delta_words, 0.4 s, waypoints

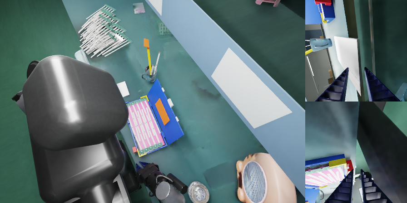R -77 895 38, -50 77 41, -82 -28 -50, 18. L -381 962 478, 85 47 24, -46 88 -13, 36. Camera 969, 0 91 42, 100 0 0

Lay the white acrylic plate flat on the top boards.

R right 0 open 2 L right 11 down 6 away 1 tipaway 0 close 1
